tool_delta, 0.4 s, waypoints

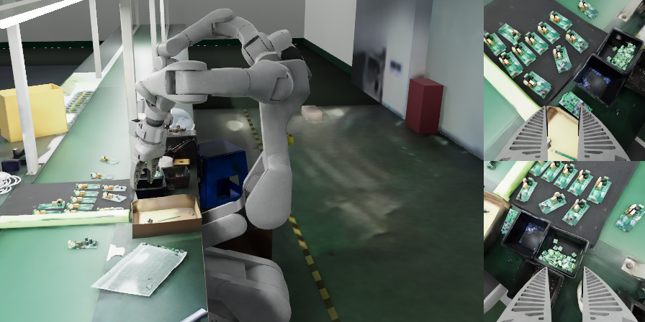R -333 685 1962, -13 96 -25, -61 12 78, 60. L -338 690 1685, -26 94 22, 67 1 75, 59. Base. Camera 802, 0 34 94, 100 0 0

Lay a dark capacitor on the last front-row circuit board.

R500500500500500500501 L491498495500501497502 B500500500
